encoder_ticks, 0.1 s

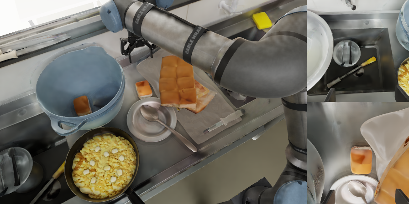R joints -71 -127 -59 -96 99 26, 680 -220 193, -25 7 -96, -16 -99 -3, 88. L joints -45 -54 -110 -85 70 41, 379 407 432, 47 -1 -88, -1 -100 1, 88. Camera 152 5 798, 46 -24 -86, -47 -88 0
1239,602,1373,954,3170,2346,88,1533,1432,796,1077,2846,2513,88

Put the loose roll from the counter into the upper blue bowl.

1237,585,1363,966,3169,2345,87,1533,1432,796,1077,2846,2513,88
